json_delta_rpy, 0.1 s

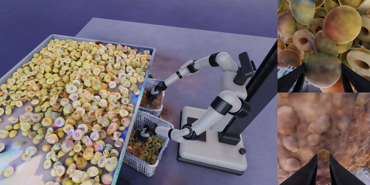R 507 -220 182, 21 -9 -97, 98 -1 21, 18. L 515 182 145, 26 3 -96, -94 24 -25, 57. Camera 381 799 1399, 15 -66 -74, -97 -22 1

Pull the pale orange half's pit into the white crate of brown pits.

{"right": {"grip": 0.16}, "left": {"position": {"x": 0.6, "y": 0.8, "z": -1.5}, "grip": 0.61}}
